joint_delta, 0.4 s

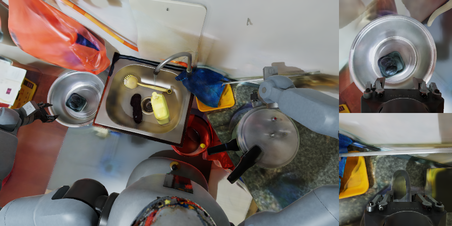R joints -115 -61 50 99 146 -28 26, 509 -284 113, 21 -13 -97, 21 -96 18, 32. L joints -71 29 118 -77 -9 7 48, 267 657 -36, 37 -5 -93, -64 -74 -21, 61. Camera 150 30 1061, 21 5 -98, 23 -97 0

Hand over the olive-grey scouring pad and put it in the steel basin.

R501489512514488504490489 L500500500500500500500501
